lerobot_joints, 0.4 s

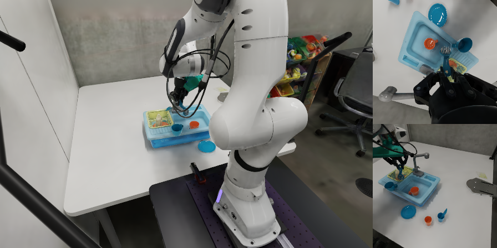R joints -2 18 2 -130 5 156 -30, 576 13 232, 15 6 -99, -46 89 -1, 27. Camera -328 317 796, 75 -29 -59, -36 -93 0
{"j1.pos": -2.0, "j2.pos": 17.9, "j3.pos": 2.4, "j4.pos": -130.3, "j5.pos": 5.4, "j6.pos": 156.5, "j7.pos": -30.3, "grip.pos": 31}

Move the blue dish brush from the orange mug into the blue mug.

{"j1.pos": 3.5, "j2.pos": 13.0, "j3.pos": 1.6, "j4.pos": -139.9, "j5.pos": 2.7, "j6.pos": 164.7, "j7.pos": -19.9, "grip.pos": 1}
